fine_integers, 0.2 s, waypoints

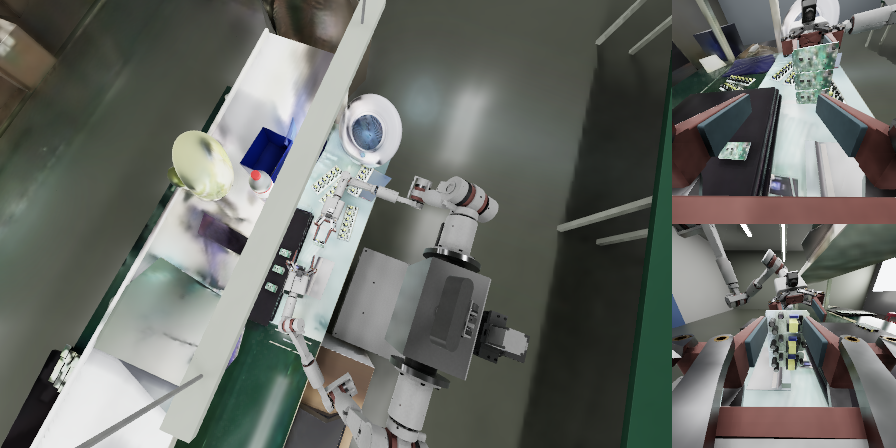R 437 -142 177, 0 100 1, 100 0 0, 41. L 475 -56 162, 15 -90 -41, -98 -9 -16, 69. Camera 292 60 1418, 8 -23 -97, -93 -36 0
43734,-14224,17661,-12043,-12044,-12084,4087,47550,-5604,16245,15519,-15734,11753,6908

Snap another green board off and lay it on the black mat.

43868,-14473,17675,-12001,-12191,-12137,0,44176,-7974,18245,12612,-12420,11975,7016
